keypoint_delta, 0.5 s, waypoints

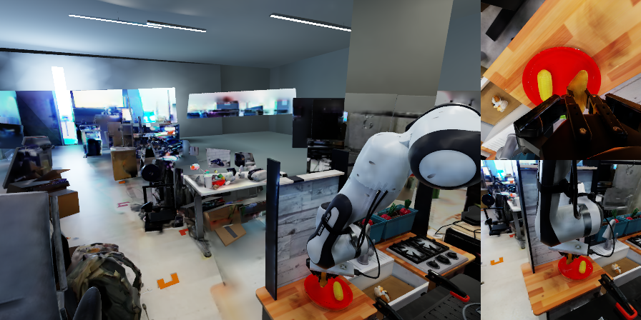R 318 650 757, 6 98 21, -97 1 26, 21. Camera 841, 0 23 97, 100 0 0

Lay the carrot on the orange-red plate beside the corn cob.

R503548506478499505518499494
